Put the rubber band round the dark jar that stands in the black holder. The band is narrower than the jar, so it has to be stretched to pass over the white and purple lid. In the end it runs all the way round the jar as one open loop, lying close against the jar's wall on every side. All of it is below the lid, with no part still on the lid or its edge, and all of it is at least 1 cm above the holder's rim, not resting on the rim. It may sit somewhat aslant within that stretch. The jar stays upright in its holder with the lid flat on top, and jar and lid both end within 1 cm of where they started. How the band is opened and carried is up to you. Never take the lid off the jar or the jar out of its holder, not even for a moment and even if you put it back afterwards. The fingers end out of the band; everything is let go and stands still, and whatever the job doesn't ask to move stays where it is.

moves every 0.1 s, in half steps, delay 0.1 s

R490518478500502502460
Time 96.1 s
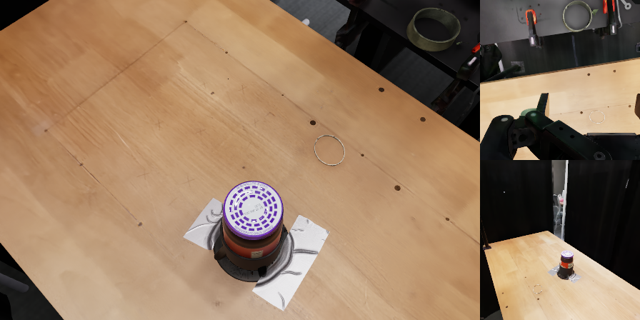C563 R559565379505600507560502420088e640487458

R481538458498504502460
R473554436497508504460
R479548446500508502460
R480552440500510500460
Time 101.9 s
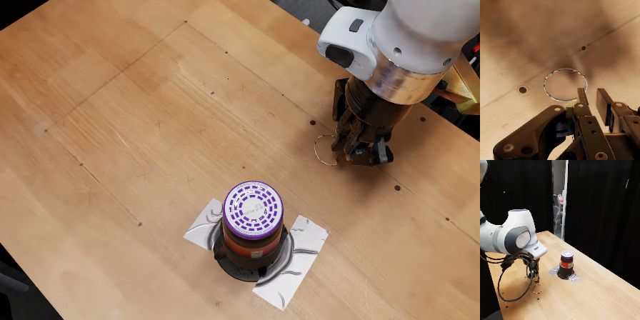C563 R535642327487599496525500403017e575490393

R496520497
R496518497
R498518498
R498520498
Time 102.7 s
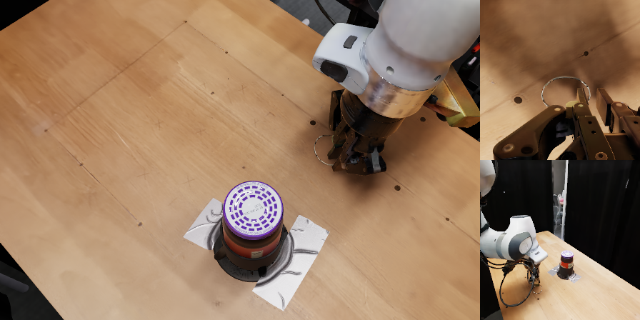C563 R534648327487599497524500403017e573493390

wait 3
R500502500
R500504500
R500506498
R500508498
R498508498
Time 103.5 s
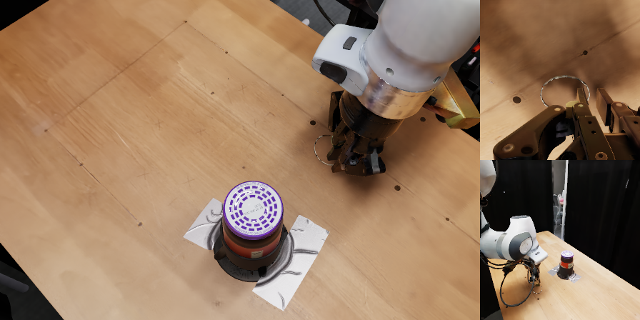C563 R534648327486599496524500403017e573493389

R498508498
R498510498
R498510498
R498510498
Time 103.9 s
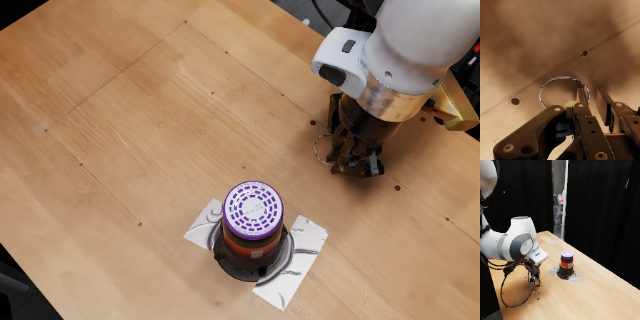C563 R534649326486599496524500403017e572494388

R498512498
R498516498
R500518500
R500500500
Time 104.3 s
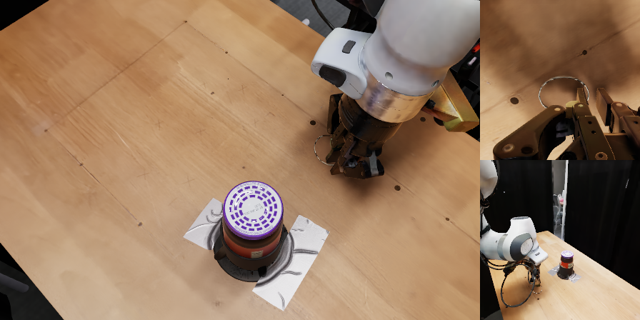C563 R534649326486599496524500403017e573494388

hold
hold
hold
R502506502500500500483
R504512503500500498483
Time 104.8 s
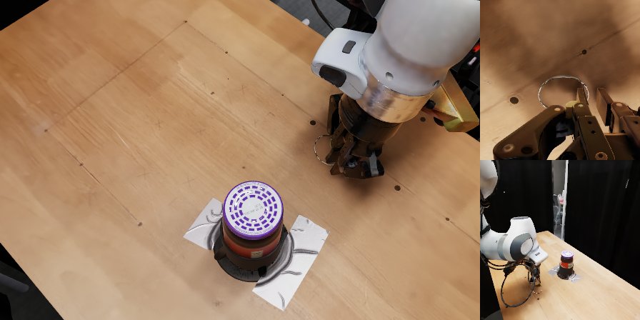C563 R534649326486599496524500403015e573494388

R503518505500500498487
R506520503
R506520503
R506520503
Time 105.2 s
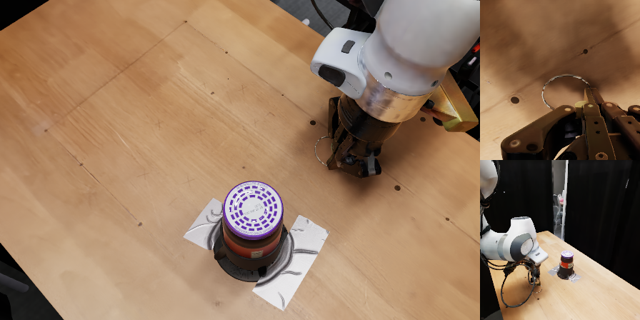C563 R534649326486599496524500403001e573494388

R506520503
R506520503
R506520503
R506520503
R506520503
R506520503
R502488500496504497499
R498456498492508499499
R493440495482520499499
R489426492472528499499
R489430496465534500499
R490438500464538500499
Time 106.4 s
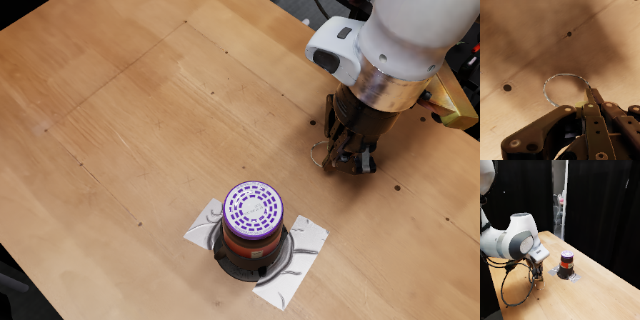C563 R530643323485598488516490402001e573492391

R493454505470534499499
R495468507478528498499
R495476507482522499499
R495478503484520499499
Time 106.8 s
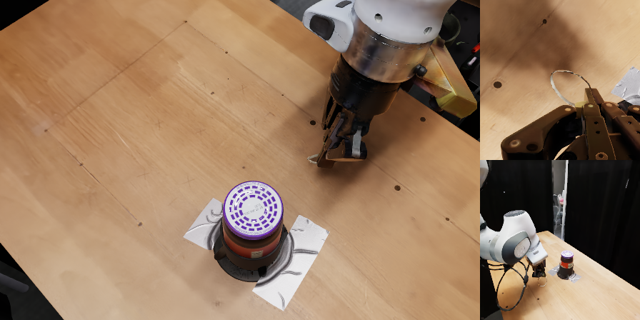C563 R527638321482595476501475403001e574490394

R497480504486518500499
R503484505490514498499
R507488507494510499499
R508490510496506499499
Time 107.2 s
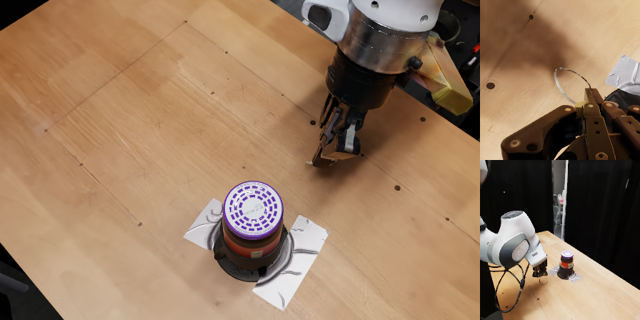C563 R526636320480593471495469405001e574490393

R508492510
R508492512
R506492511
R506492509
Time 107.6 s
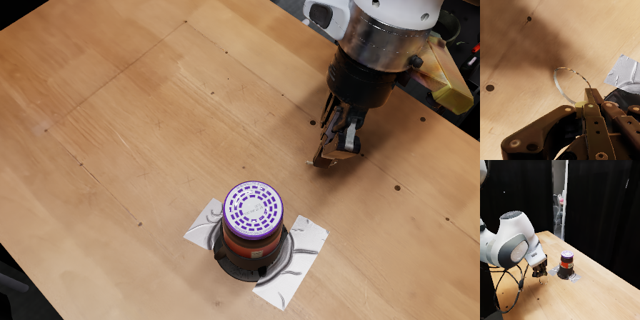C563 R526636320480593470493468406001e575490393

R505492507
R503492505
R501496504
R498498502
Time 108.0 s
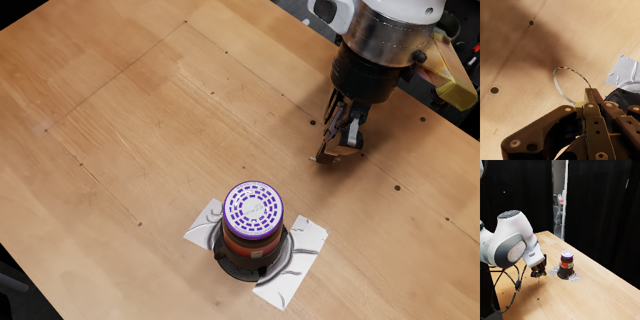C563 R527635321480593470492467406001e576489394

hold
hold
hold
hold
